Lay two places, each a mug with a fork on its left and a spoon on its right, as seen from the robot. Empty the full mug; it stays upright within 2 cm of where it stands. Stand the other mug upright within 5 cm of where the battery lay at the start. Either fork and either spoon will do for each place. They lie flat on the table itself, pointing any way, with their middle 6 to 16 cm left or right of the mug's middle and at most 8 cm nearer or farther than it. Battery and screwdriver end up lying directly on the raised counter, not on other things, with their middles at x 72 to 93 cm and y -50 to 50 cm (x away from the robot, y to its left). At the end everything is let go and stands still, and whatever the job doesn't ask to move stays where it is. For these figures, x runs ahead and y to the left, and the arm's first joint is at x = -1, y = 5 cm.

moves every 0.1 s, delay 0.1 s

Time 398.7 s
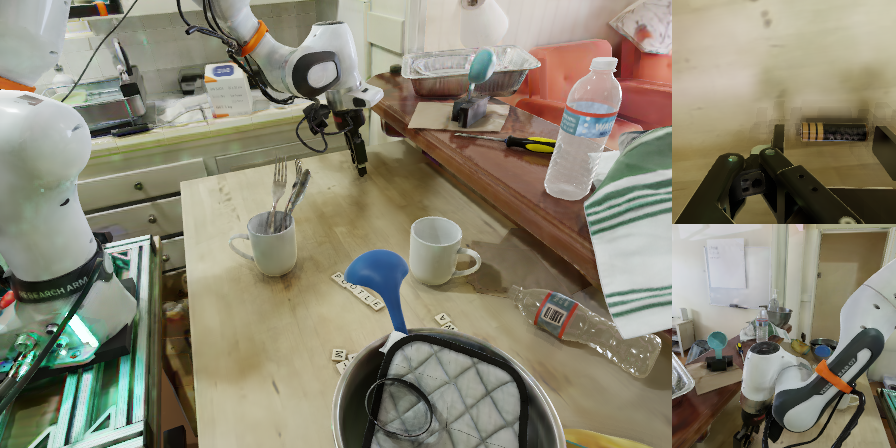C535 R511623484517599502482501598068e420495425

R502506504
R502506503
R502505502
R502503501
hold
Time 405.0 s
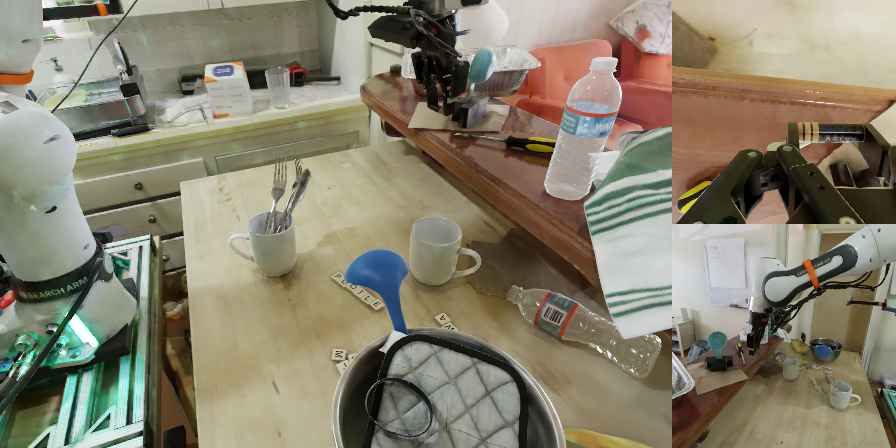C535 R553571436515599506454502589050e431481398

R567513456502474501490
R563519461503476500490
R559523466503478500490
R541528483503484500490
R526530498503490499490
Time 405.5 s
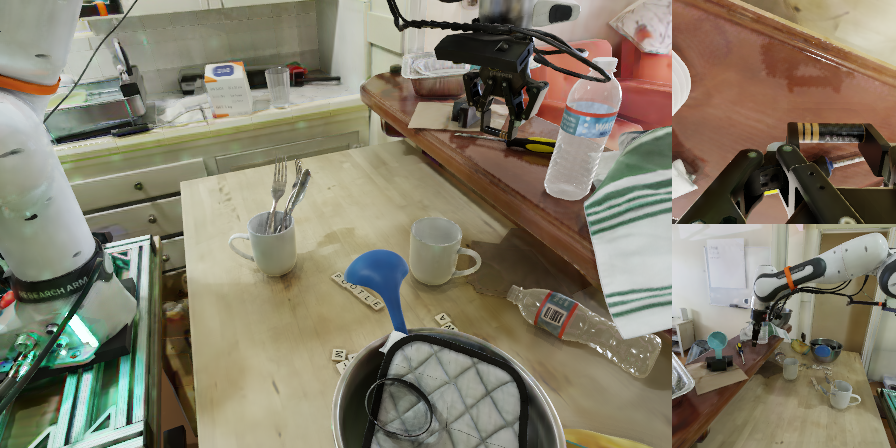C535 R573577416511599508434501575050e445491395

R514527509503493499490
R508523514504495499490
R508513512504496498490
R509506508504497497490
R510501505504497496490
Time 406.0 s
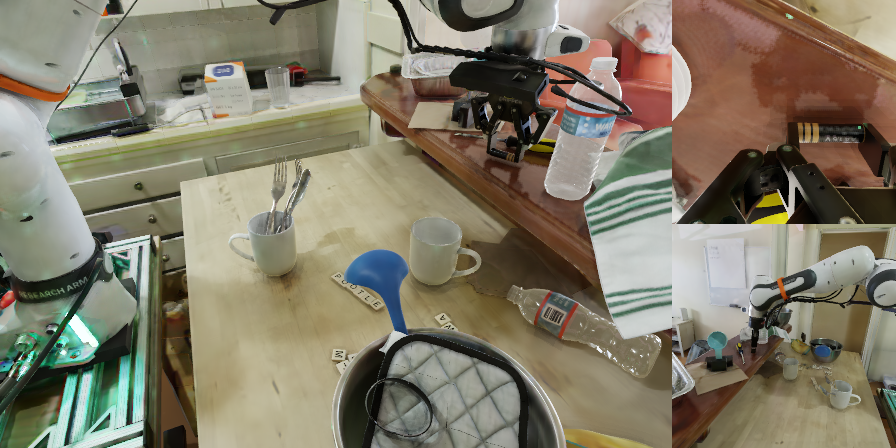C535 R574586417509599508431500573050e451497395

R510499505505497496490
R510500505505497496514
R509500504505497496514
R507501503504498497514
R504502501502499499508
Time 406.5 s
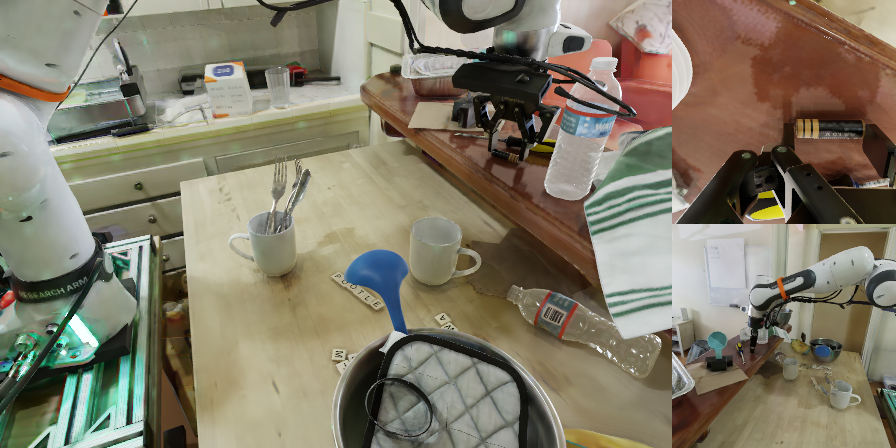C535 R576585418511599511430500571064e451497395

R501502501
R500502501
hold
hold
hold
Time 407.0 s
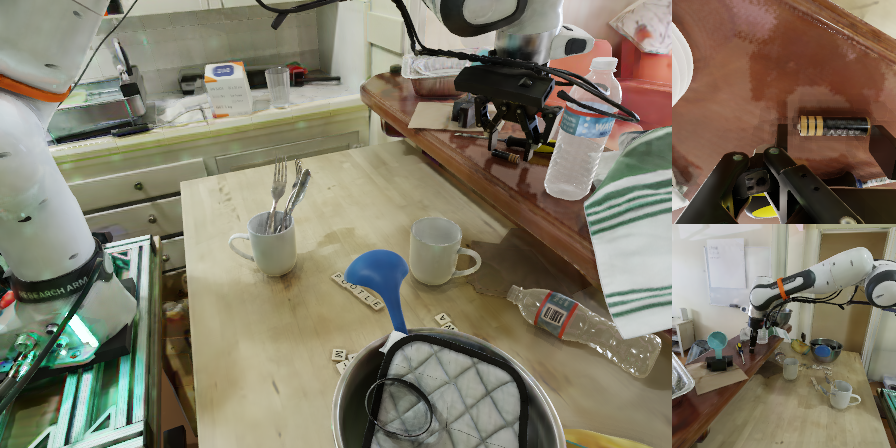C535 R576586419511599512429500571064e451497395

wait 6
R498481499
R497463497500502500500
R474463483498509503472
R449469469496516507472
R425486457495521510475
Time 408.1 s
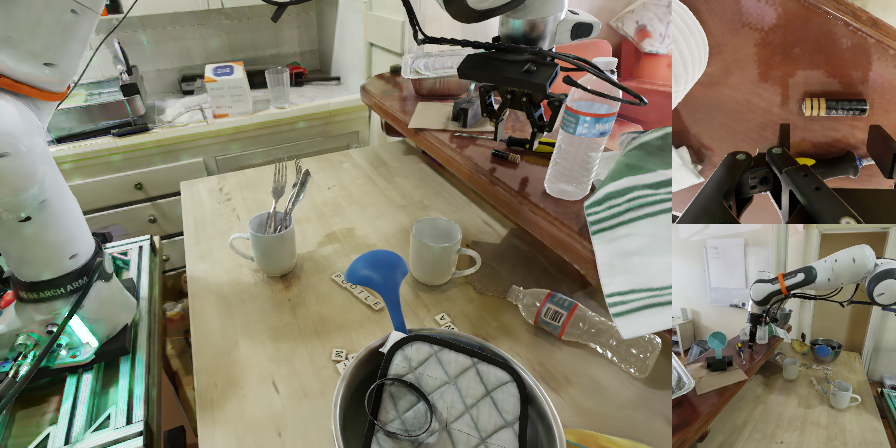C535 R576578416513598511433501575050e448493393

R408500453494523511486
R399512452495524512500
R397518453495524510500
R405531458496521508500
R413541464497518506500
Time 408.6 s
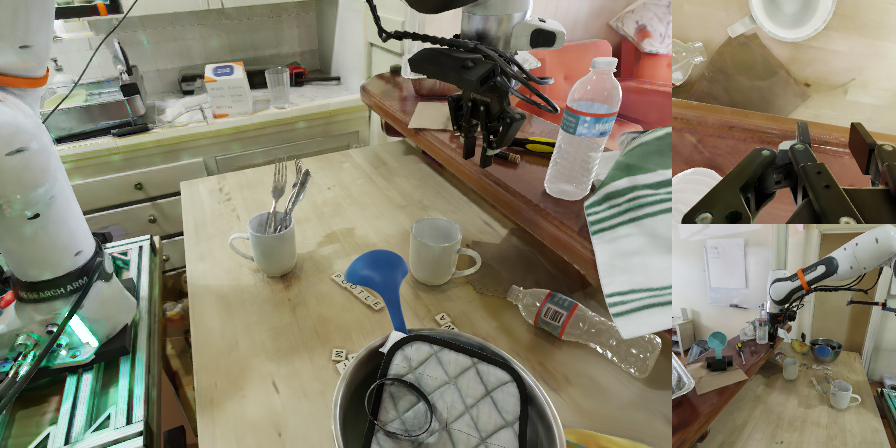C535 R550582398503600501457500590036e435481389

R436544477499512504500
R456542487500507502500
R473526495499503500500
R483512500
R489502503
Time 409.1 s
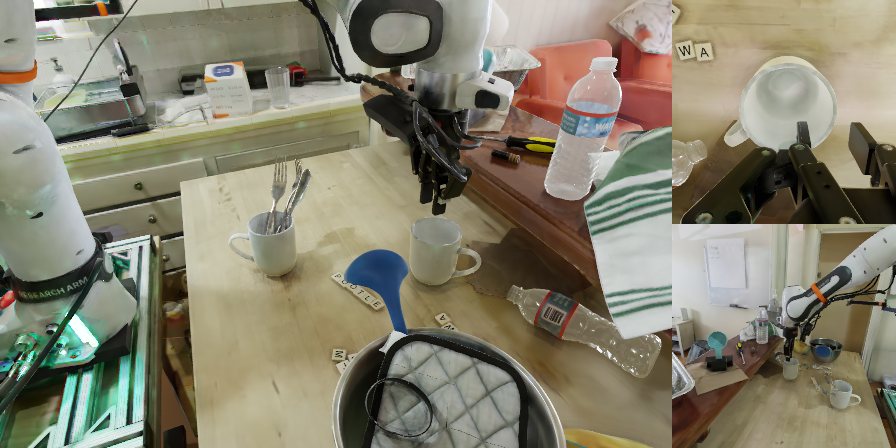C535 R536596391499600499464500593036e430476386

R491498503
R492498502
R492498501
R493497500
R495497499
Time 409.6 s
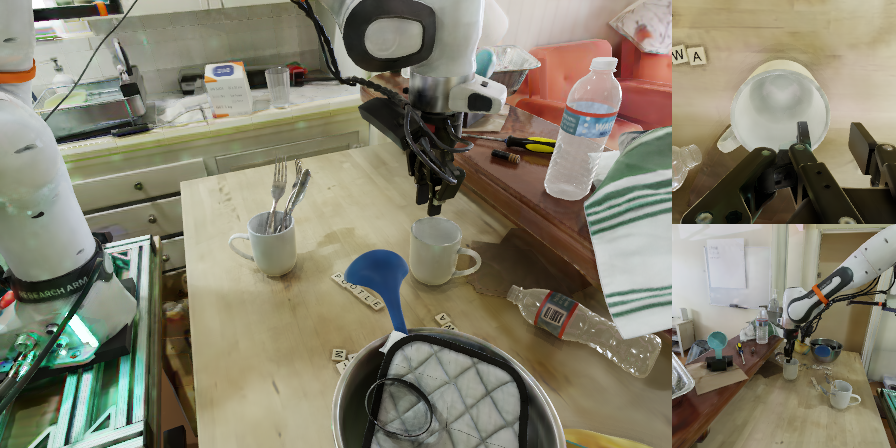C535 R535596393500600500466500594036e429475386

R497498498
R499499498
hold
R502501499
R502501499
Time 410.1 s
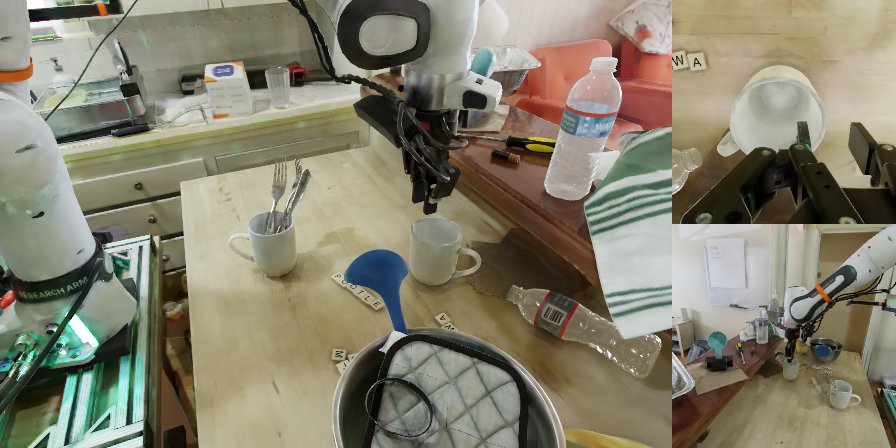C535 R533595392500600500466500594036e428475385

R502501499
R502501499
R502501499
R502501500
R502501500
R502501500
R502511500
R502520501
R502528501
R501533503
R501533504
R501530505
R501521504503500501500
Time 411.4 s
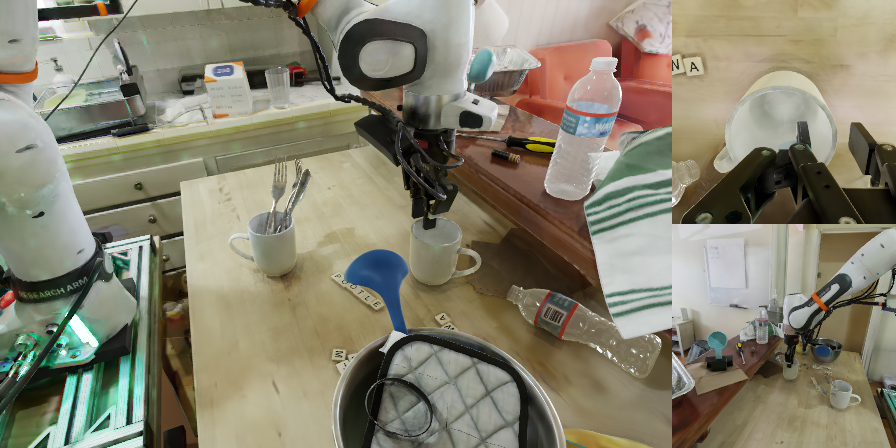C535 R534604392500600496467503594036e431477388

R502512503504500501500
R502506502504499500500
R503502502504499500500
R502502503504499500500
R501502504504498500500
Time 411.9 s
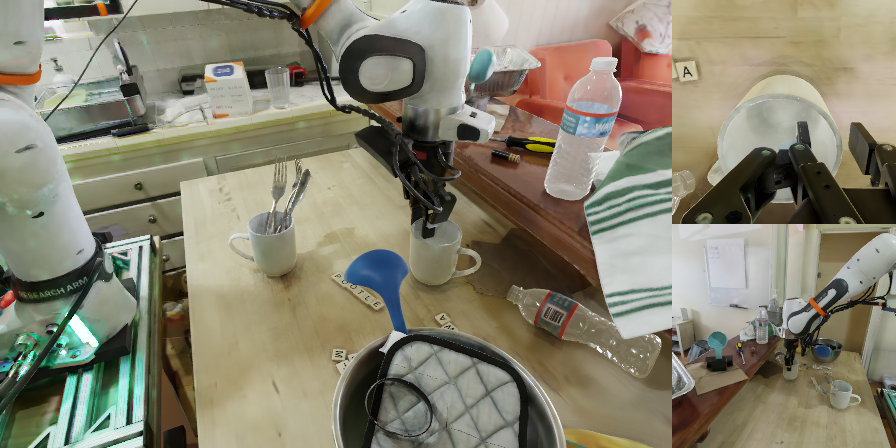C535 R534607392500600497467503594036e433479390

R502501503504499500500
R501500502
hold
hold
hold
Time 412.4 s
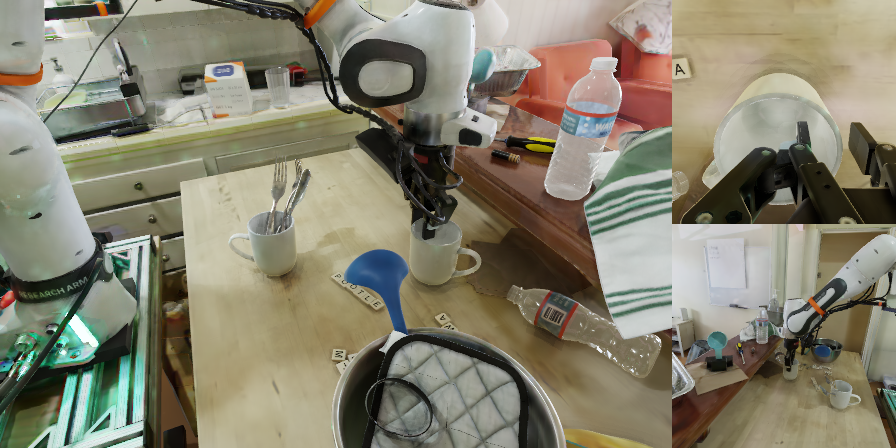C535 R534608392500600500467500594036e433479389

hold
hold
hold
hold
R499500499500500500464
R499500499500500501464
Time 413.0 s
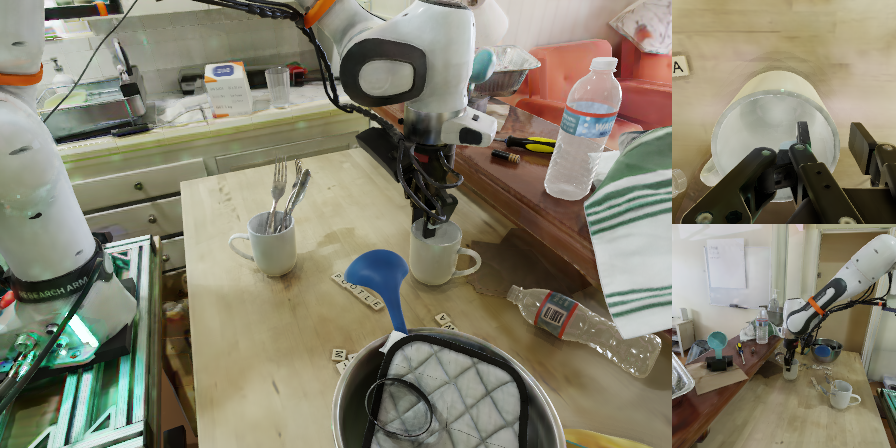C535 R534608393500600500466500594033e433479389

R499500499500500501467
R499500499500500501477
R499500499500500501488
R499500500500500501494
R498500500500500501494
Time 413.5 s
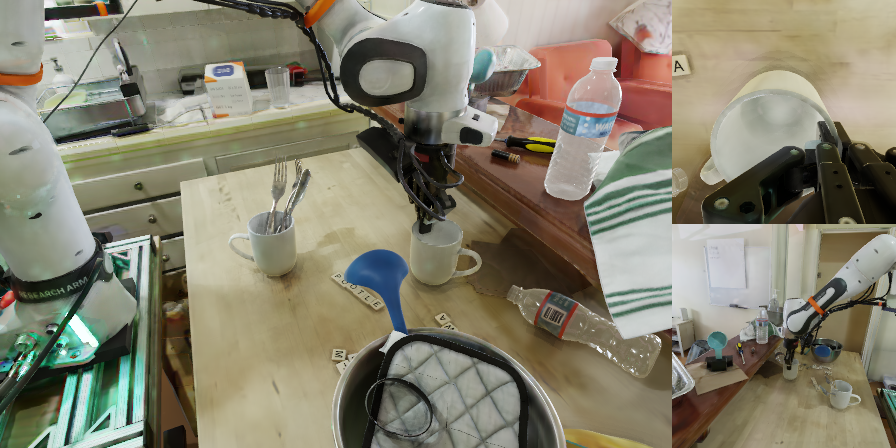C535 R534607393500600500466500594006e433479389

R498500500500500501494
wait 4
R498488500
R499475500
R500466499
R502458499
R503464498
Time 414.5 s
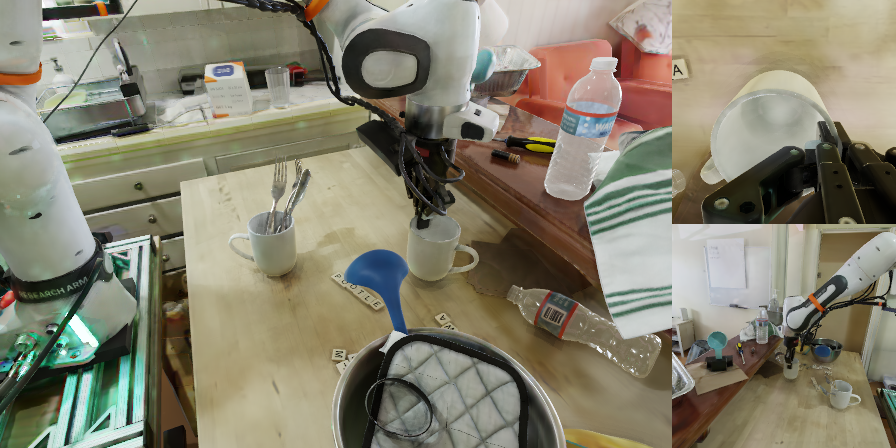C535 R533603393497600502466498594006e432478388

R502474498498500498494
R501484498497501498494
R501491498497501498494
R502493499497501498494
R502493499497502498494
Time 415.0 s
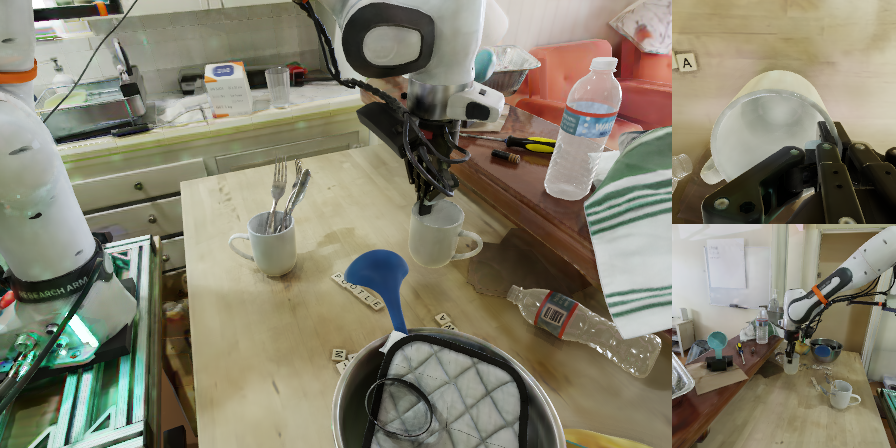C535 R533598393497600502465497594006e429476385

R502494499497502498494
R502494500
R502496500
R501498500
hold
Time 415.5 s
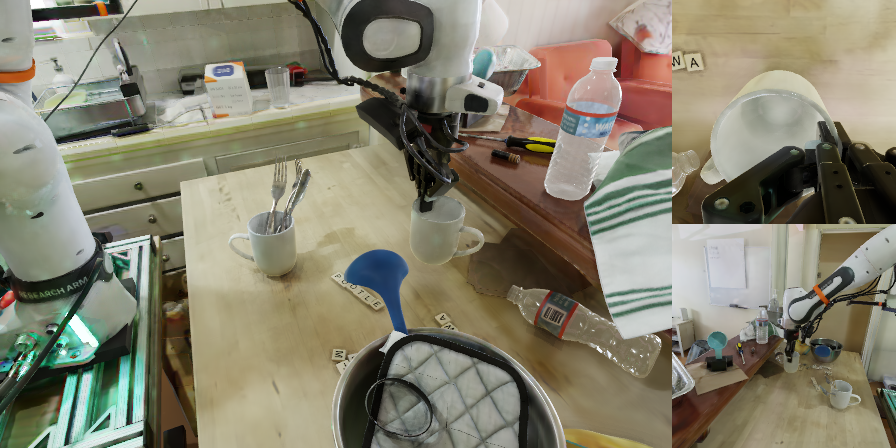C535 R534596393499600500466500594006e429475386

hold
hold
hold
hold
hold
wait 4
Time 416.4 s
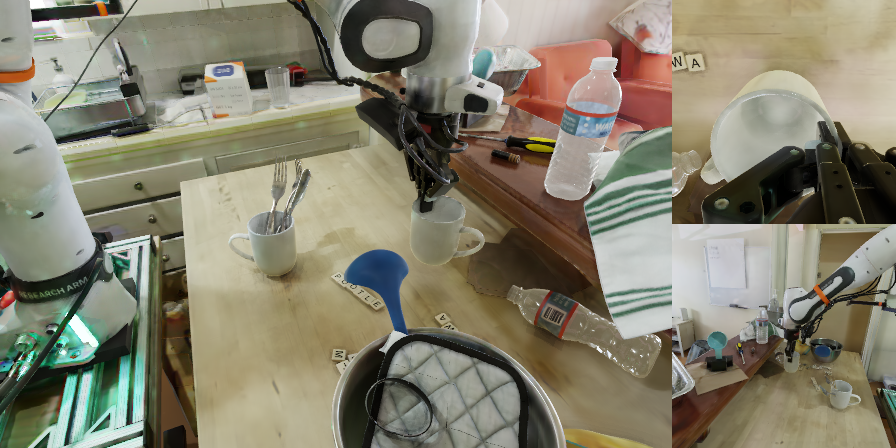C535 R534596393499600500467500594006e428475386

hold
hold
R495500517
R490500534500501500494
R483500559500503500494
R477500576500504500494
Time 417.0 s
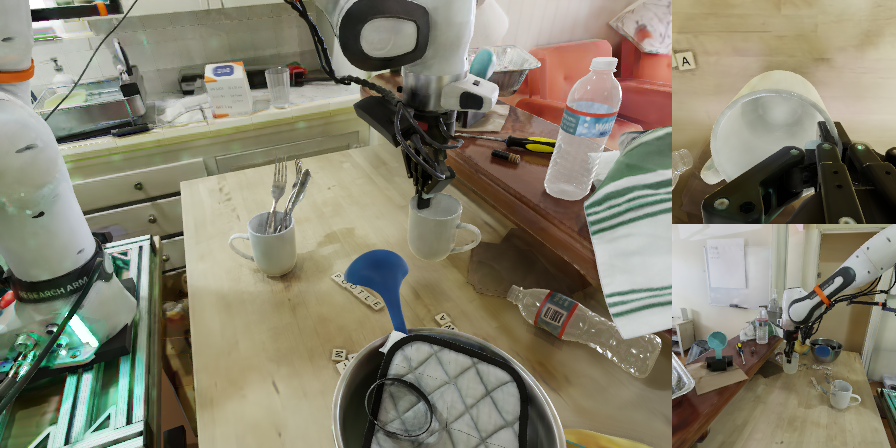C535 R532596400499600499467500595006e427475387

R474500584500504500494
R474500585500505500494
R475500582500505500494
R478500579500506500494
R481499579500506500494
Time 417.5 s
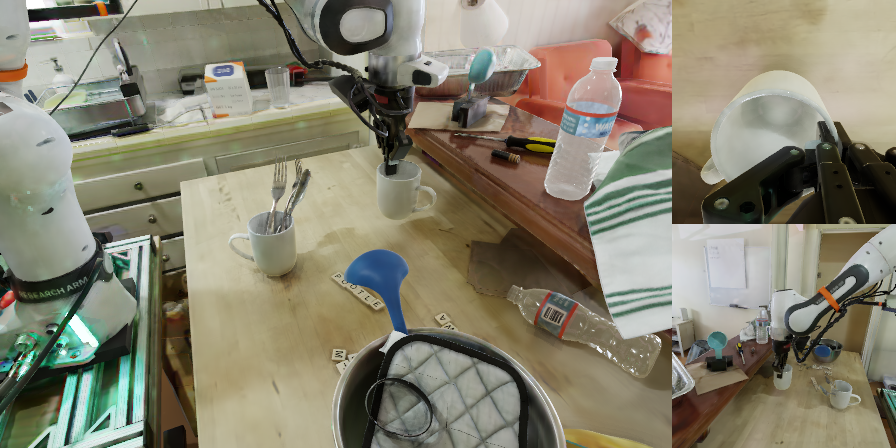C535 R521596434500600500472499596006e423475394

R483501579499506500494
R484504580498505501494
R484507581497505501494
R483509582497505502494
R483510583496506503494
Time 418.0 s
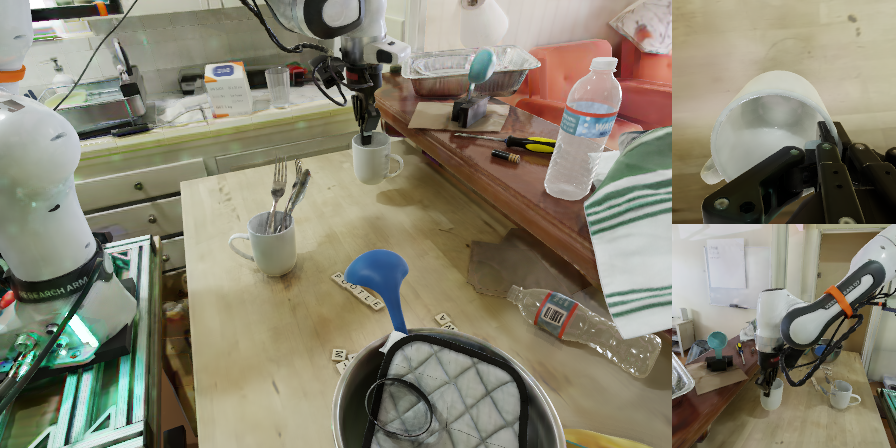C535 R511594466502600503477497597006e421478402

R484515578496506503494
R486520574496505503494
R493530549497504504494
R499538527497503504494
R503538509497502504494
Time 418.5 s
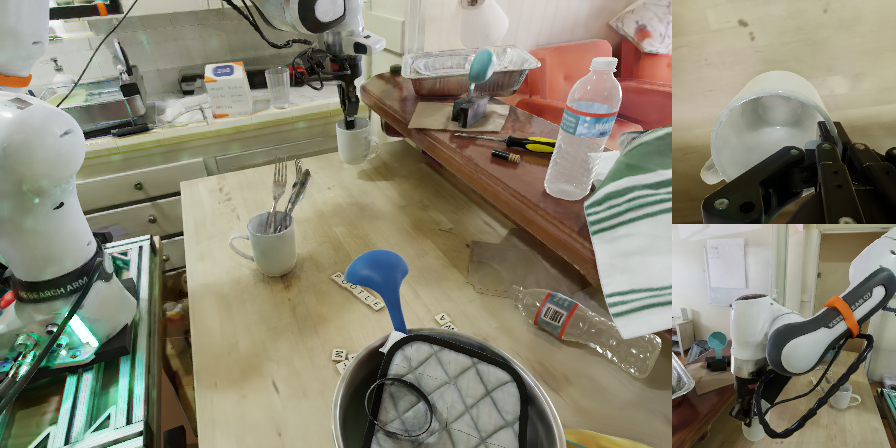C535 R504599490503600502481499598006e421485413

R505533502498502504494
R504523503499502504494
R504515505501502504494
R504510506501502503494
R503508505501501503494
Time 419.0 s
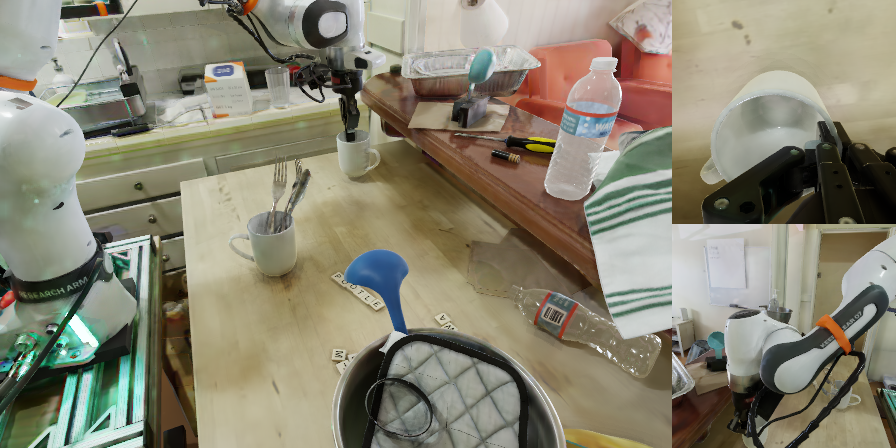C535 R505605489502600499482501598006e423489417

R502509505501501503524
R502510504501501503524
R501510503500501503523
R500510501500500503513
R498509500
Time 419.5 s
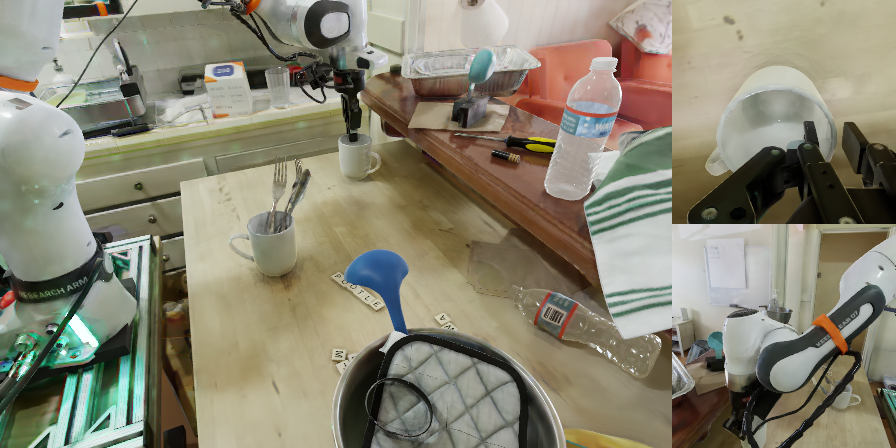C535 R506606491501600501484500599030e424490417

R497506499
R497502499
R497498499
R498497499
R499497498
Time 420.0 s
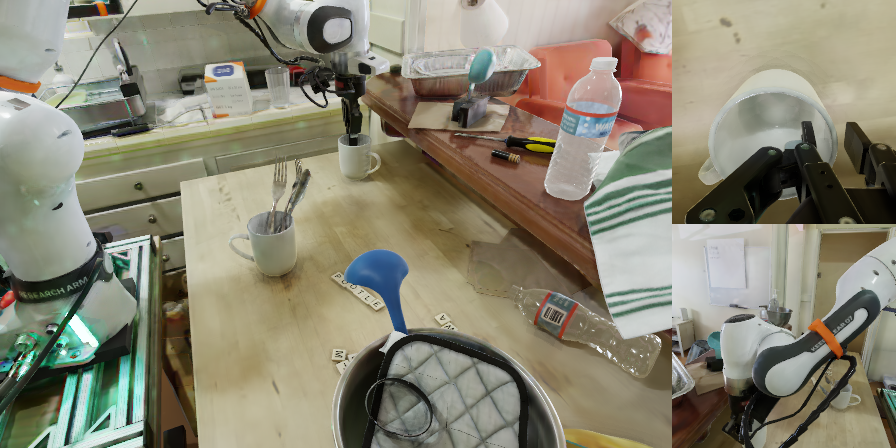C535 R506607491500600500483500599030e425492418

R499498498
R499498498
R499498498
R498498498
R498498499
R498498499
R498498499
R498499499
R498499498
R498500498
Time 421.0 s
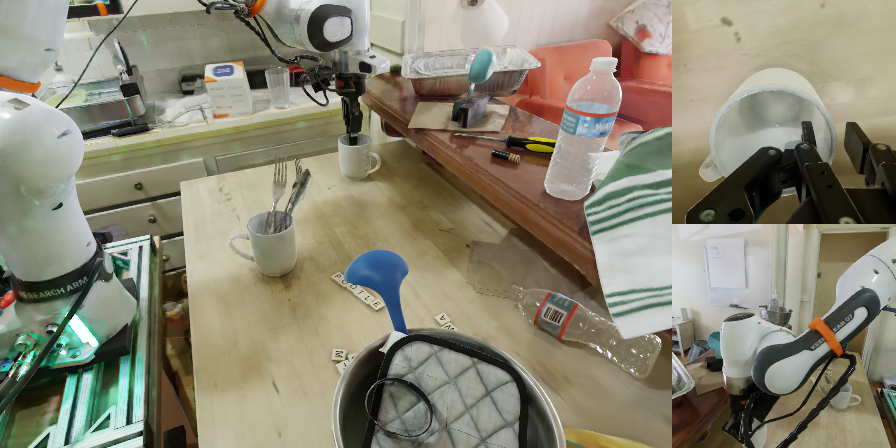C535 R506607491499600500483500599029e425491418

R498501498
R499501499
hold
hold
hold
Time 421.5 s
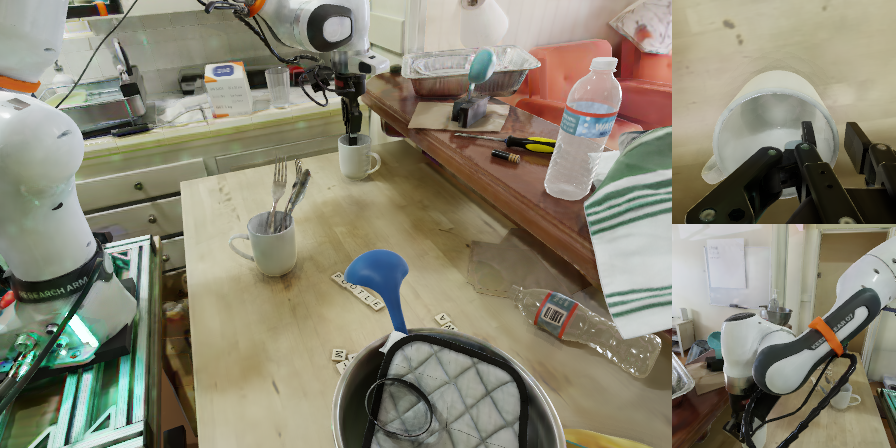C535 R506607490499600500483500599029e424490417

R500484500
R500468500501498499500
R499444498501497499500
R499425495501495498500
R497416485504487495509
R495415476507479491509
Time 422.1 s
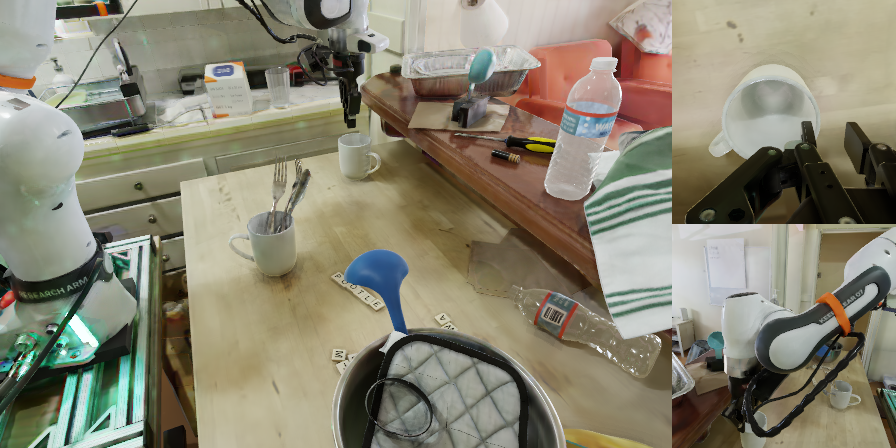C535 R505589492500600504478496597031e421483410

R489421464509473489507
R484427456511469488500
R481439450513467487500
R480448445515467486500
R476465434513470487500
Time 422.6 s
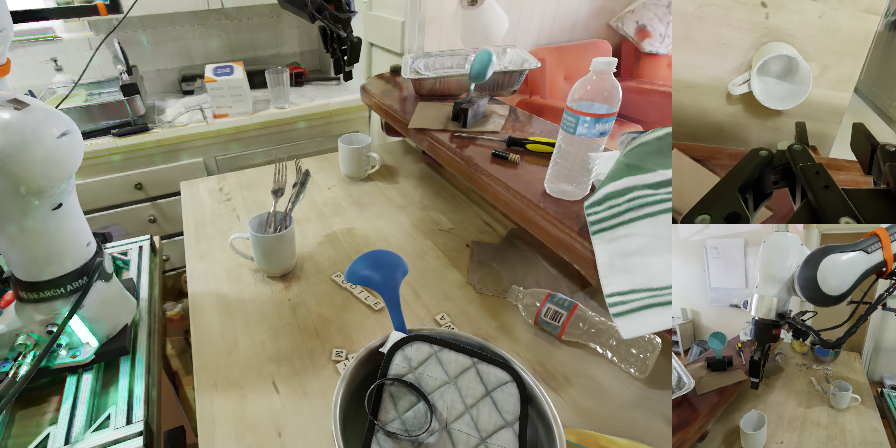C535 R501560479507598521442487580039e410470386

R471478427512473488500
R468495422511477489500
R467506420511480490500
R467514420511481491500
R467516421511482491500
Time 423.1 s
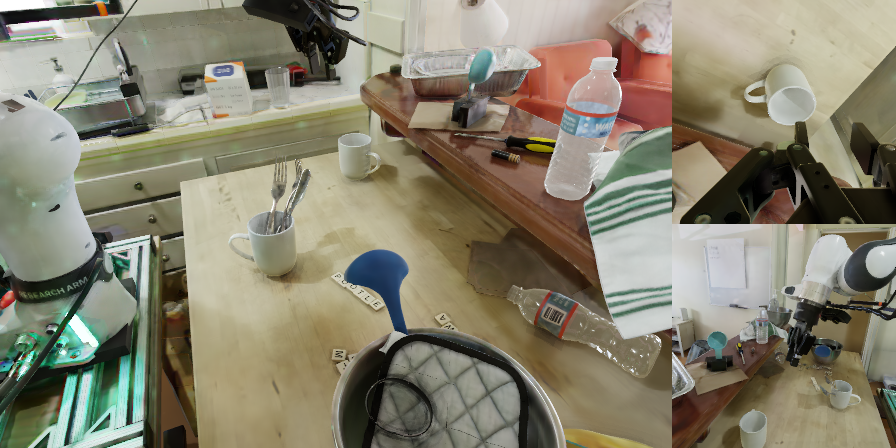C535 R489557452507593535419485557039e395466356

R468515423511482491500
R469514424511483490500
R471512424511483489500
R472511424512483489500
R473512428511484490500
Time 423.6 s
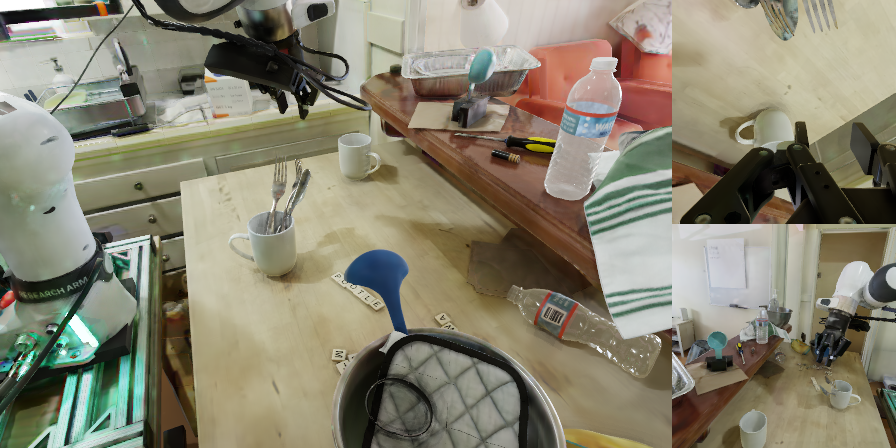C535 R477566423504588547407487534039e379474331

R473513431511484491500
R483516453508489493500
R493519472505495495500
R501514487502498497500
R507509492
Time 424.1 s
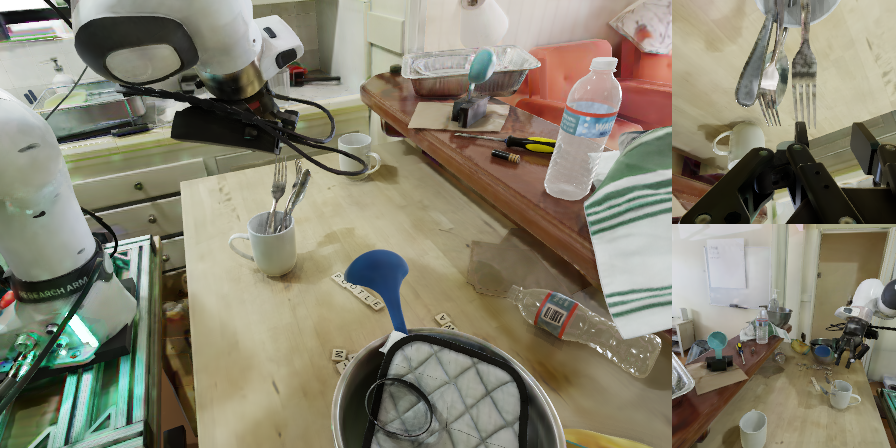C535 R466573408501583556402489518039e364486318

R514503492499502497500
R517500491499503497500
R518500491499503497500
R517500491499503497500
R515500492499503498500
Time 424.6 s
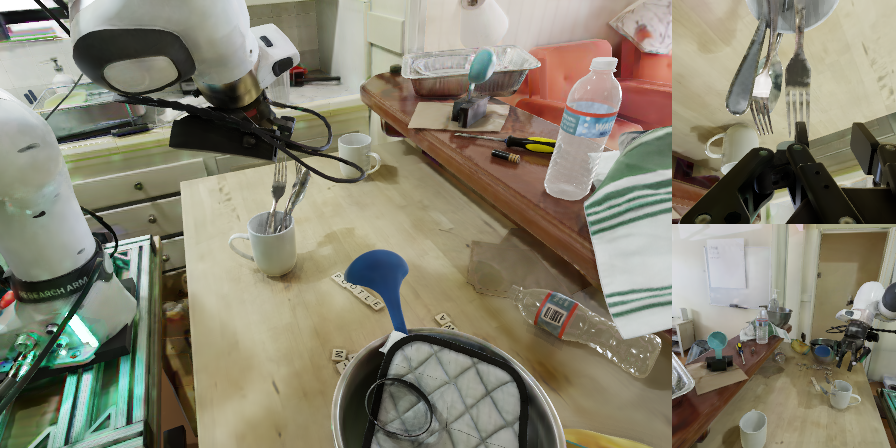C535 R467574407502583556402490518039e364487317

R511500494
R508500496
R505500497
R502500499
hold
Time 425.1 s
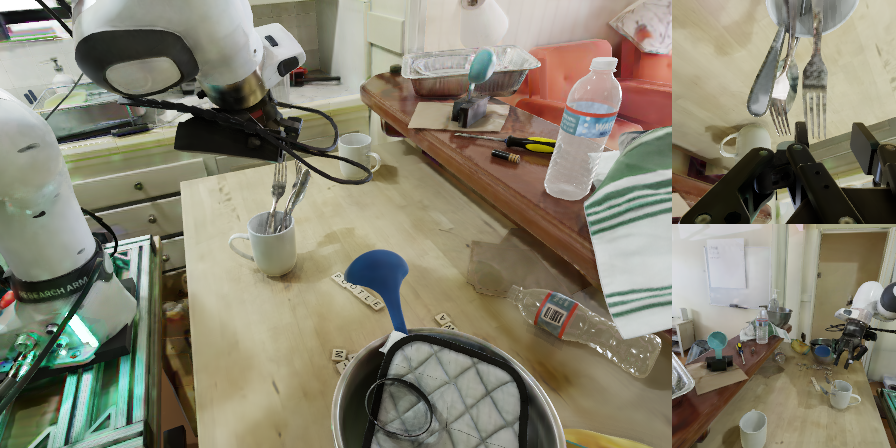C535 R470574405504583556402492520039e365486317

hold
R498499502
R499499502
R499499502
R499499501
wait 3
R500508507
R500517513
R500527518500500500500
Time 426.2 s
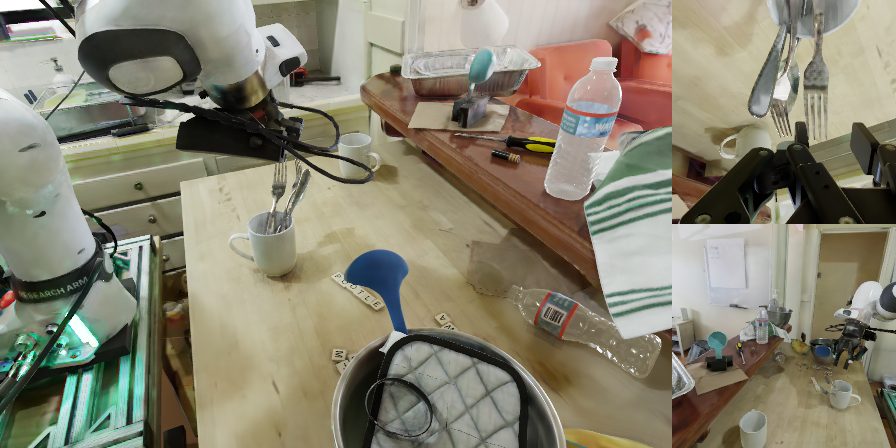C535 R470575406505583556402492520038e368485318

R499536522
R499538521499500502500
R500537520
R501532516
R501528513
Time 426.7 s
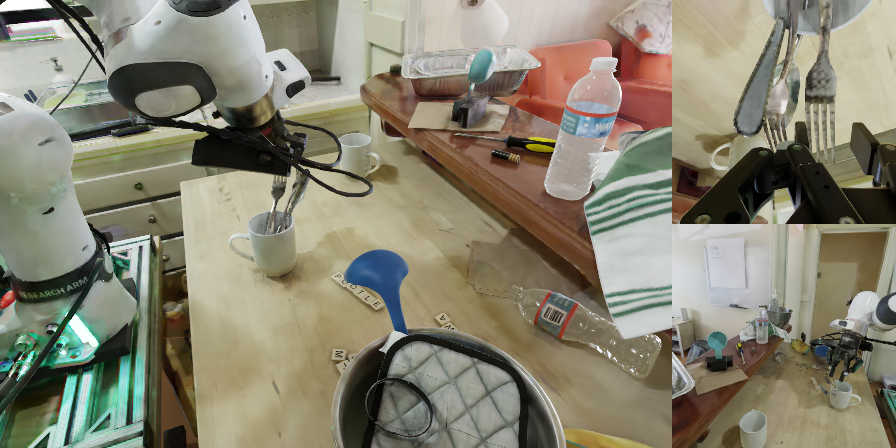C535 R470586415503583555402491519038e379480319

R501520507
R501513502
R501507499
R501504498
R501502498
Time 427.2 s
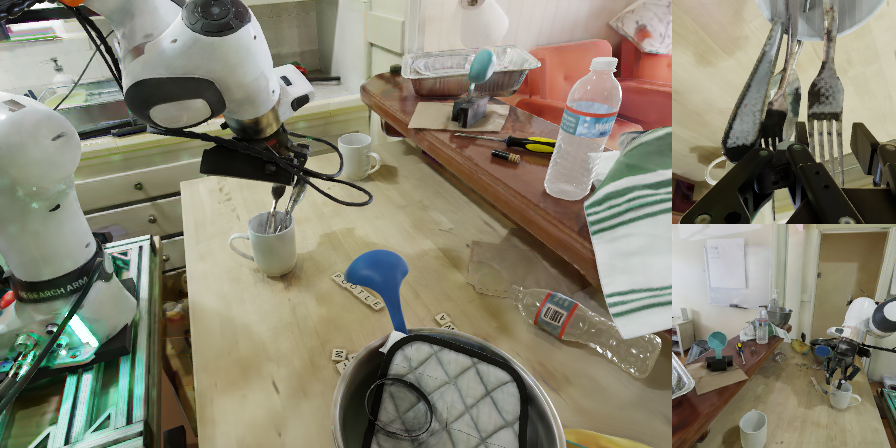C535 R470590417503584554402491520038e387477322

R501502499
R500502499
R500502499
R499502499
R498502500
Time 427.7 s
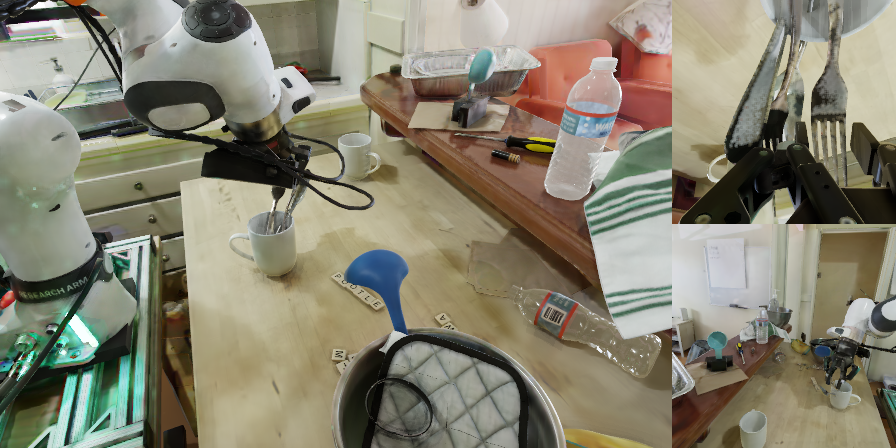C535 R471590416503583555402491520038e387477322

R498501500
hold
hold
hold
hold
R500499500500499499461
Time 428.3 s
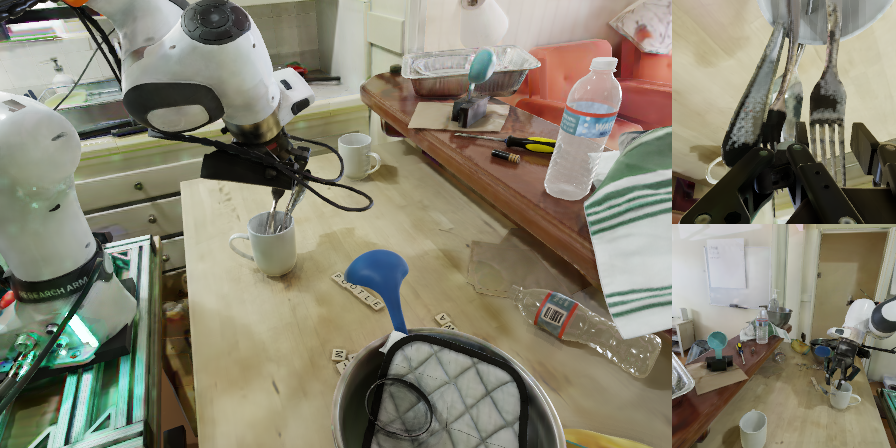C535 R470591416503584555402491520038e387477322

R500499500500499499461
R500499500500500500464
R500499500500500500474
R500499500500500500475
R500499500500500500475
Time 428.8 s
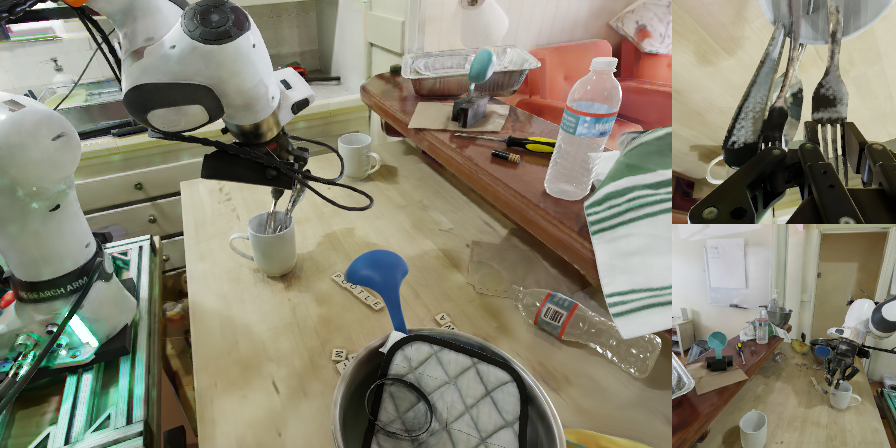C535 R470591416503584555402491519025e386477322

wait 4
R501492502
R501485504
R503472508
R503462511
R504454513
R503449513
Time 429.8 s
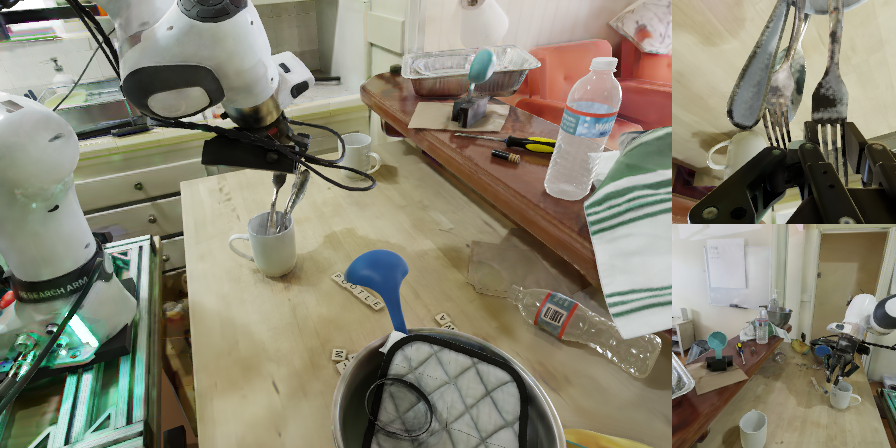C535 R472583420505584555402494518025e383478322

R503448513500501503490
R502447513500501503490
R501453511500501504490
R500459510500501504490
R499473506500501504490
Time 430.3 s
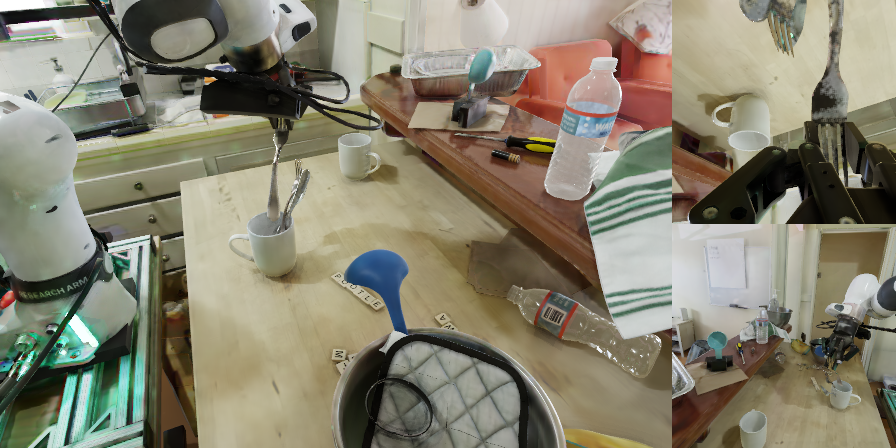C535 R474565425506583556402495518025e379480320

R497485503499501504490
R496493501499501504490
R495497500499501504490
R496497500499501504490
R496497500499501504490
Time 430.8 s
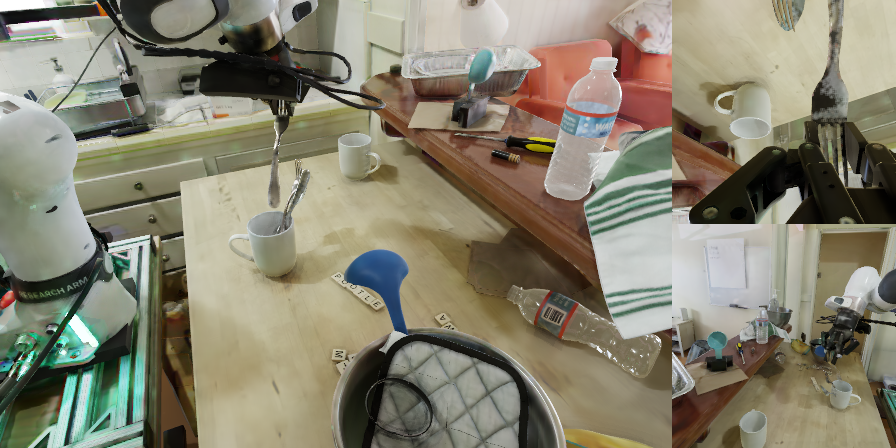C535 R474562425505583555402494518025e378480320

R497497500499501504490
R498497500
hold
hold
hold
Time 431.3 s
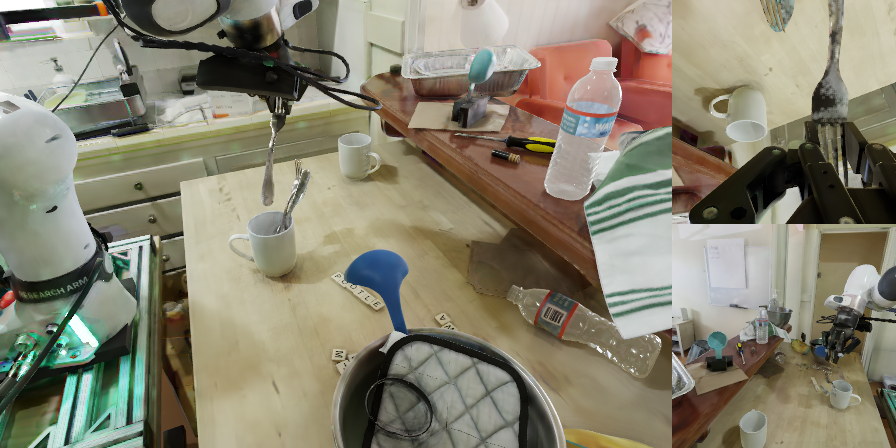C535 R473561425503584555402491519025e378480320

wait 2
R500484503499496498490
R500468505497491496490
R500463519493481491490
R499466531491472488490
R499476543488465485490
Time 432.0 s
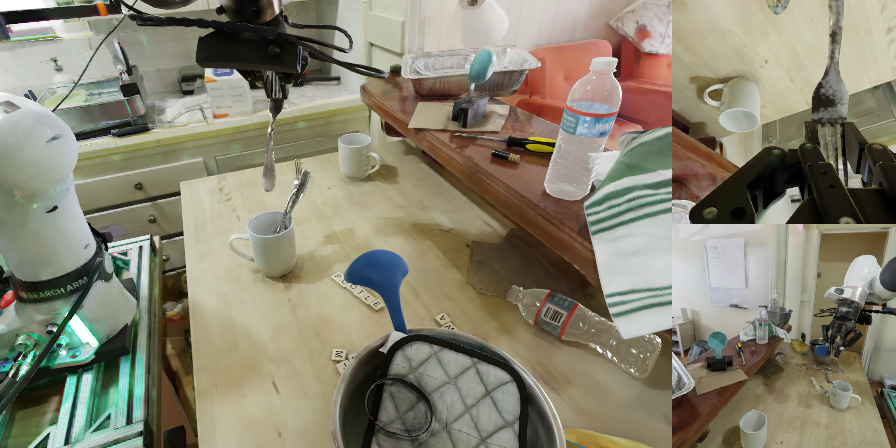C535 R472552429500585552400496507025e380478322

R501485549486461484490
R505491552484460483490
R507493552483460483490
R509492552483461482490
R510491552483461482490
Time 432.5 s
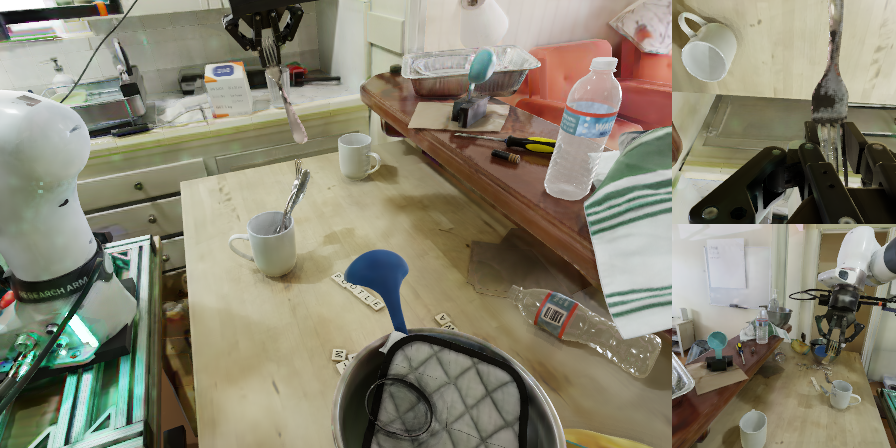C535 R468545448495593537409511460025e393472332

R511491552484460482490
R512490552484460482490
R512494550484460482490
R512497548484461481490
R512503546484461481490
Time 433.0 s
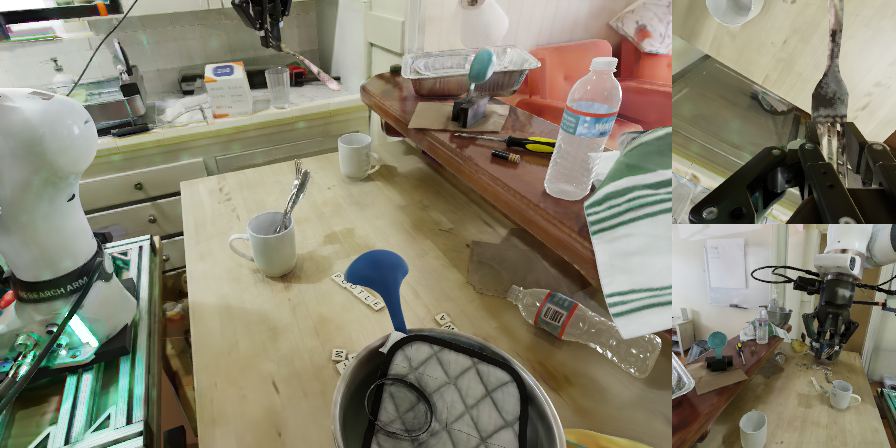C535 R466541467500598520441516421025e401466352

R512507543484460481490
R511520546485464483490
R511532550487468485490
R511553548489473487490
R513569547491477488490
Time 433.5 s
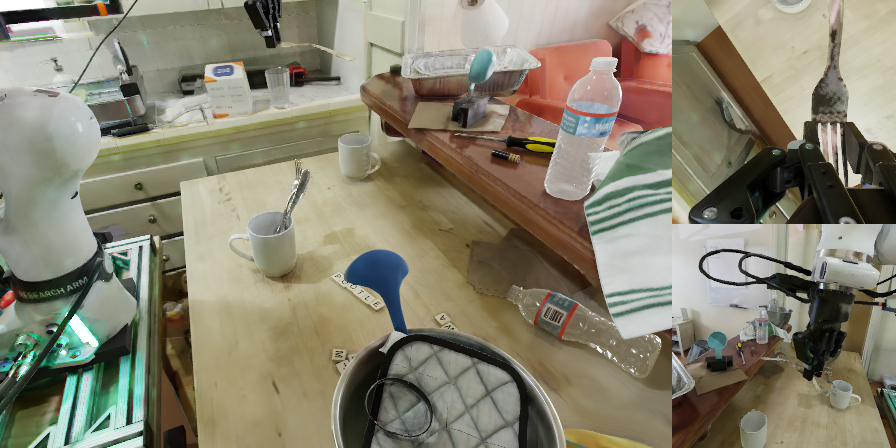C535 R465548482511599507480509402025e402465373

R514582541493481489490
R513588536495482490490
R511591532496483491490
R508592528496483492490
R507592521498487494490
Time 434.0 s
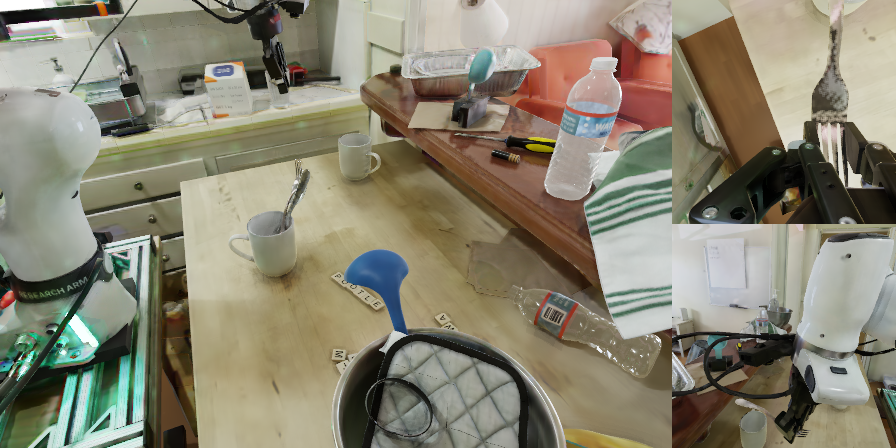C535 R466580494520598500500500400025e402471396

R507592516500490496490
R508590510501493498490
R508587507502495499490
R508570505502496499490
R507555505503496499490
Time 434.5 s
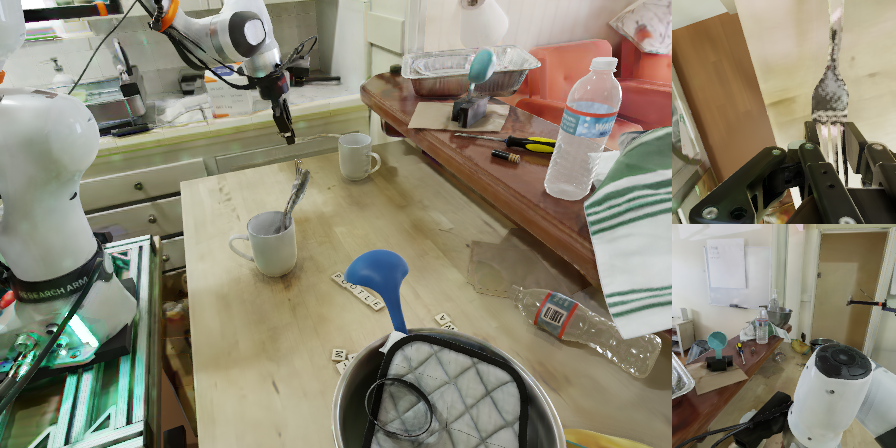C535 R466613497522598498504497400025e404480414

R506536506503496499490
R506524507503496499490
R506512508503496499490
R506505508503496499490
R505501508503496499490
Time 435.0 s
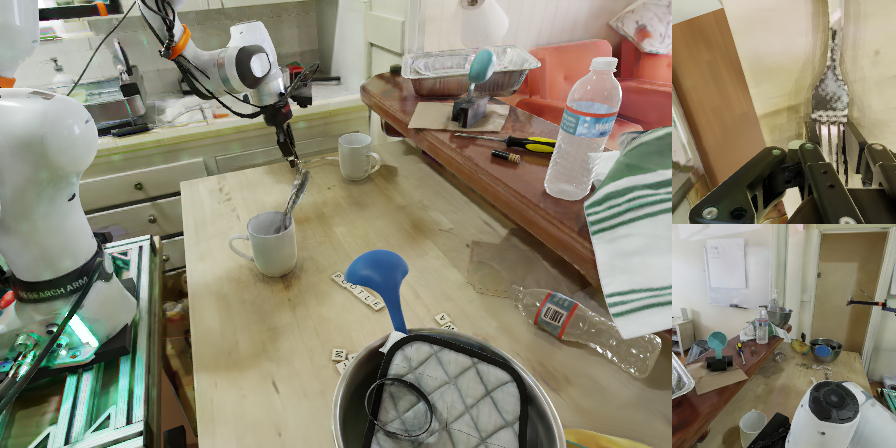C535 R467624497522598498504497400025e406486421

R505500507503496499490
R505501506503496499522
R504501504502496499522
R502502502501497499522
R500502500501499500514
